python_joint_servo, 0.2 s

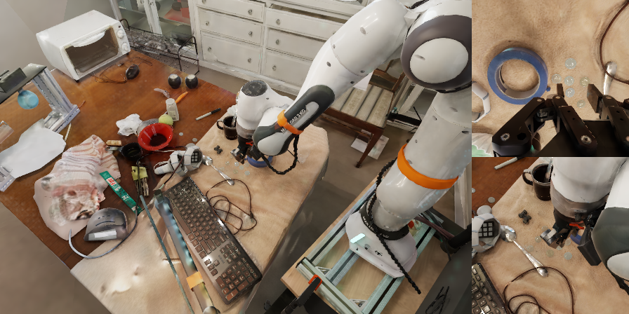R joints -5 8 21 -144 -13 155 26, 462 135 95, 7 -2 -100, 0 100 -2, 34. Camera 37 560 888, 45 -40 -80, -66 -75 0
arm.servo_j([-0.094, 0.143, 0.362, -2.519, -0.230, 2.713, 0.458])
arm.gripper.move(0.034)

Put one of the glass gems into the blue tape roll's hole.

arm.servo_j([-0.069, 0.223, 0.324, -2.549, -0.310, 2.810, 0.532])
arm.gripper.move(0.035)
